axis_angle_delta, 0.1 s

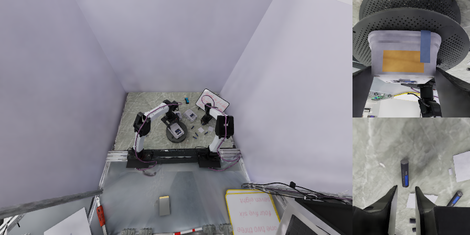R 319 -296 32, 11 -12 -99, -69 -72 1, 23. L 250 14 118, -15 -11 -98, 64 -77 -1, 85. Camera -160 12 972, 50 -3 -87, 1 -100 3

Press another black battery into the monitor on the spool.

right position: 0.2 0.1 -1.1; rotation: 0.94 -0.17 0.31 0.5; gripper: 2.4
left position: 0.2 1.3 -2.7; rotation: 0.96 0.23 0.14 4.7; gripper: 4.4
